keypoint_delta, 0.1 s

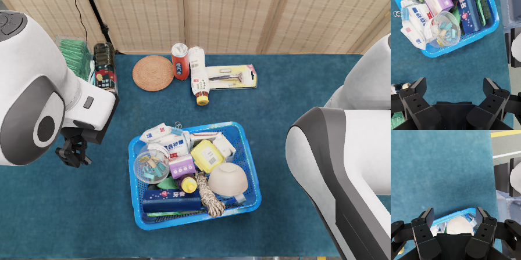R 249 553 164, 3 100 -7, -17 -6 -98, 64. L -223 560 203, 1 100 -6, -24 -6 -97, 85. Camera 854, 0 92 38, 100 0 0

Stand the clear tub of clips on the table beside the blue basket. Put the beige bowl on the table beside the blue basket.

R455531543525502458500486476 L518522524489497496536500478
